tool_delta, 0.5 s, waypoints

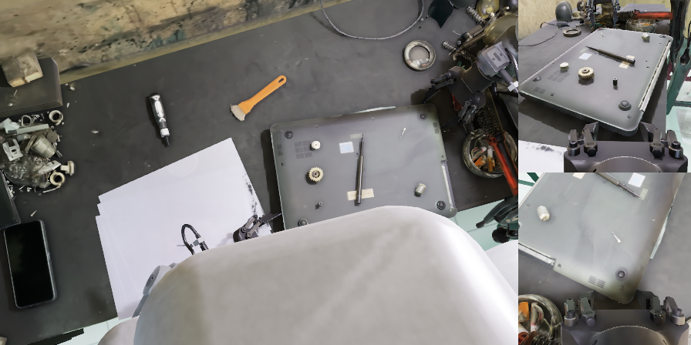R 361 1091 318, -32 92 -24, -57 1 82, 63. L 55 1091 82, 68 58 44, 54 1 -84, 62. Camera 1125, 0 98 18, 100 0 0

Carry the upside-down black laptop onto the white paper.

R520507504499505497495 L524499501500505501496
